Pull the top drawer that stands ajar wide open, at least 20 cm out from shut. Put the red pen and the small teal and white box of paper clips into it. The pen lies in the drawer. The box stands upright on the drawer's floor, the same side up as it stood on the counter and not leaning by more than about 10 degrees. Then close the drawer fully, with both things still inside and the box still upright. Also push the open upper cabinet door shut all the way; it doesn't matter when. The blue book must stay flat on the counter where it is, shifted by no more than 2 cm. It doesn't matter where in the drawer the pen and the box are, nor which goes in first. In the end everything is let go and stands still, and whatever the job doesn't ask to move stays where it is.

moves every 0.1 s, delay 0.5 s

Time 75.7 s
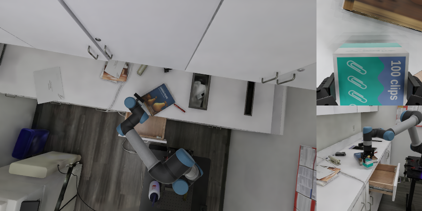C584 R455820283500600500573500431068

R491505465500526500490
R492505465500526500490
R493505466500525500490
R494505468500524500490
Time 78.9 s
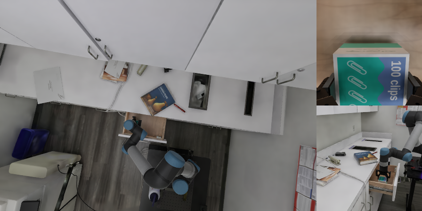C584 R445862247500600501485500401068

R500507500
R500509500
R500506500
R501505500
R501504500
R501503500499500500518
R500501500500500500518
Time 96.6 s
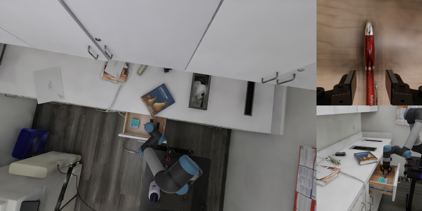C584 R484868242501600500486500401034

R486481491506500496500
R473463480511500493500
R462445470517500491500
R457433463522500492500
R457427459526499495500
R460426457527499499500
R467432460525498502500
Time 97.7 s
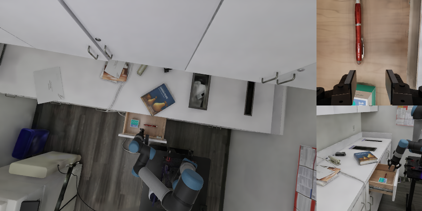C584 R466840227512594532488533406034

hold
hold
hold
hold
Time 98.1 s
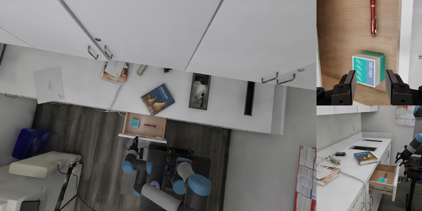C584 R457821216508585552488553416034

R497508498501500499500
R487529493505500498500
R476555485510501497500
R471573478514501497500
R476575474515500498500
R484564476514499499500
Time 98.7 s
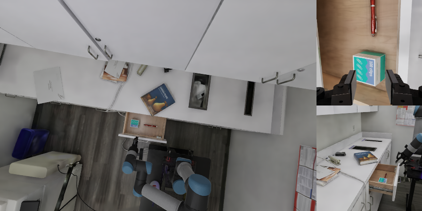C584 R457821216508585553487553416034

R492543483510498500500
R497520492505499500500
R500506498
hold
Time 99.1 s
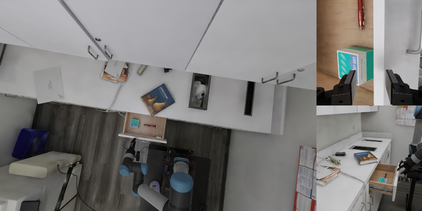C584 R449841210511577563489564424034

hold
hold
R501503505
R502505510
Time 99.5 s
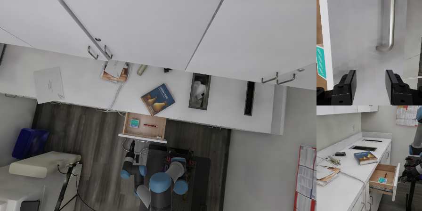C584 R445855205510569571490572431034

R502506512
R501504509
R501501506
R501500506
R501500506
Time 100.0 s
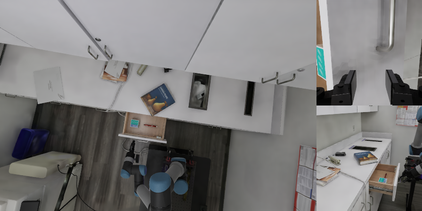C584 R446855206510569571490572431034

R501500508
R501500509
R502500513
R502500516
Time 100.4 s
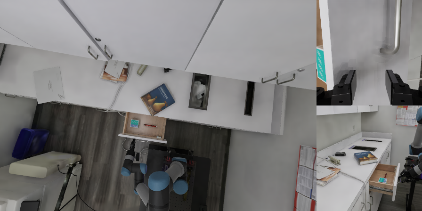C584 R446856209510569571490572431034

R502500518
R502500518
R502500514
R502499514
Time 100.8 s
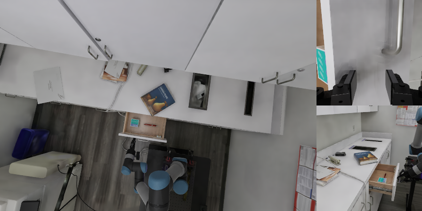C584 R447856211510569571490572431034

R502499515
R502500517
R502500517
R502500518
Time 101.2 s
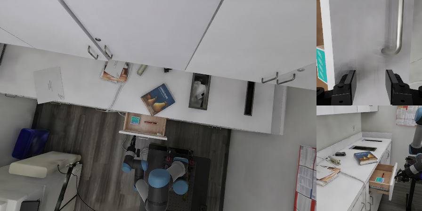C584 R447856217510569571490572431034

R502499518
R502500518
R502499517
R502500518
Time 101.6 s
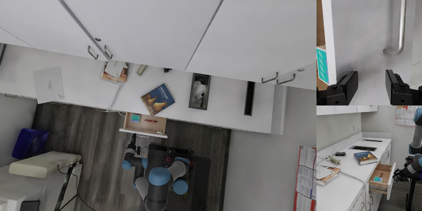C584 R448856222510569571490572431034

R502500517
R502500518
R503500517
R503500517
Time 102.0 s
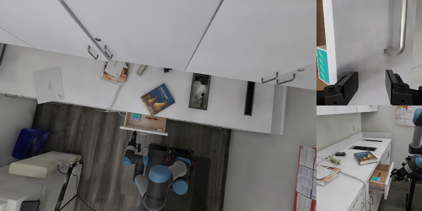C584 R449856228510569571490572431034

R502500517
R501500512
R502500512
R502500513
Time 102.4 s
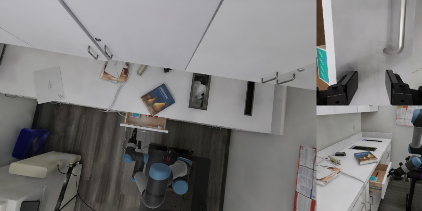C584 R450856234510569571490572431034

R503500518
R502501518
R503501517
R502501517
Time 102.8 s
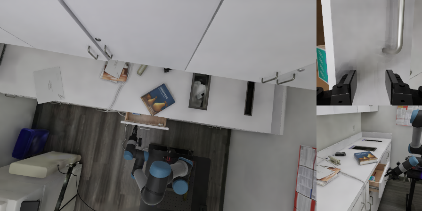C584 R451856239510569571490572431034

R503500517
R502500512
R502500512
R502500513
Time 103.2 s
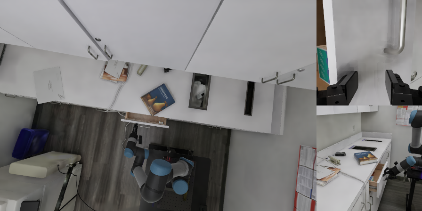C584 R451856244510569571490572431034

R502501517
R502500515
R502500514
R502500512
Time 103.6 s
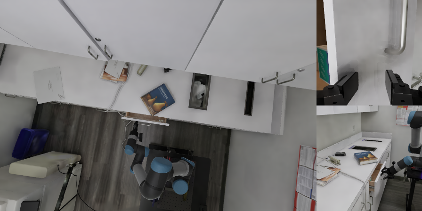C584 R452856249510569571490572431034

R502501511
R502501510
R501500509
R501500508
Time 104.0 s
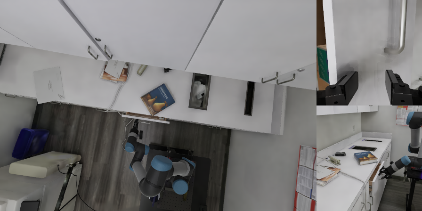C584 R453856254510569571490572431034

R501500507
R501501507
R501501507
R501501506
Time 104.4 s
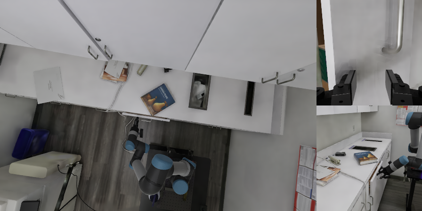C584 R453856258510569571490572431034

R501500505
R501500505
R501500505
R501501505
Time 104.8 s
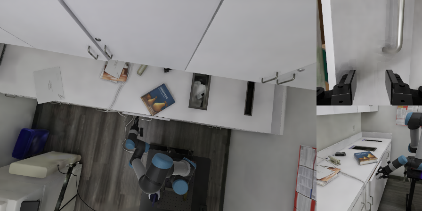C584 R454856260510569571490572431034

R501501504
R501501504
R501500504
R501500504
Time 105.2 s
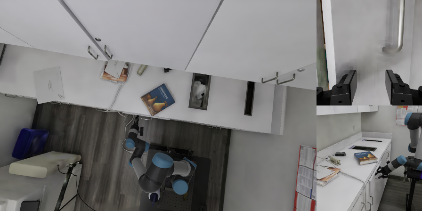C584 R454856262510569571490572431034

R501500504
R501500504
R501501504
R501501504
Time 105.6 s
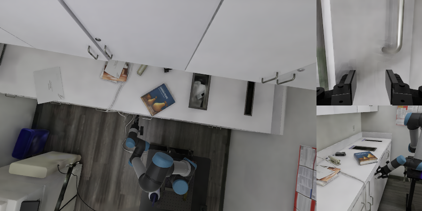C584 R454856263510569571490572431034

R501501504
R501500504
R501500503
hold
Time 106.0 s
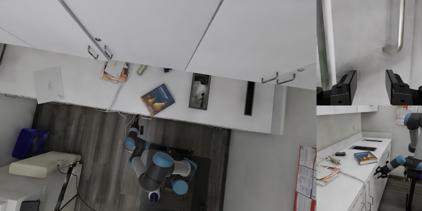C584 R454856264510569571490572431034

hold
hold
hold
hold
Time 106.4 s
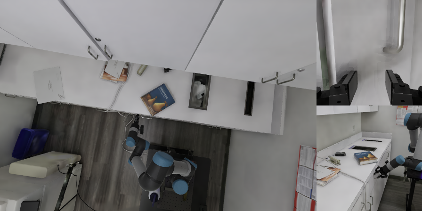C584 R454856265510569571490572431034

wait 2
R499496496
R499491492
R498487489
R498486489
R497486489
R498489492
R498489492500500500540
R498488491500500500540
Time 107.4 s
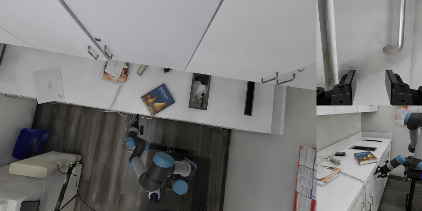C584 R454854263511569571490572431034

R498484489500500500540
R498484489500500500539
R498487491500500500527
R498492495500500501516
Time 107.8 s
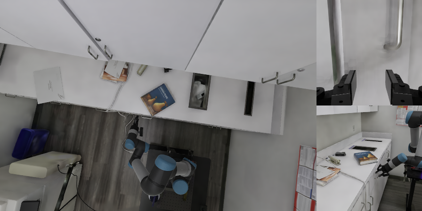C584 R454851261511569571490572431035

R499496498500499501505
R499498498
R500498498
R499498498
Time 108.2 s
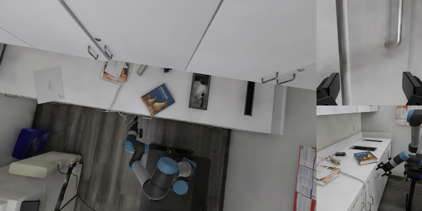C584 R454846258511570571490572431075

R499498499
hold
hold
hold
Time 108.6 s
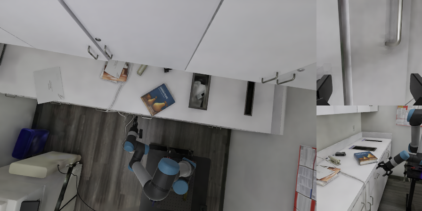C584 R453846257510570571490572431085

hold
hold
hold
hold
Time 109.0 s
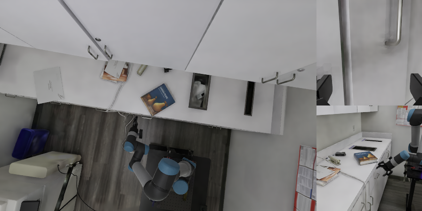C584 R453845257510570571490572431085

hold
hold
hold
hold
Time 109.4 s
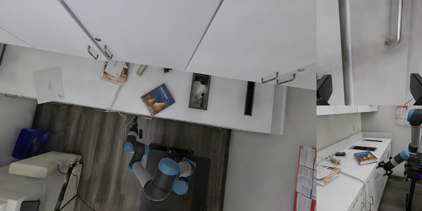C584 R453845257510570571490572431085

hold
hold
hold
hold
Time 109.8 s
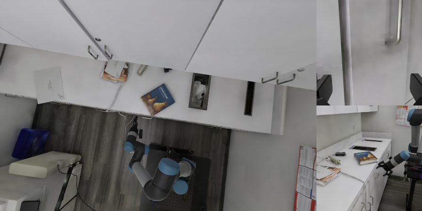C584 R453845257510570571490572431085

done
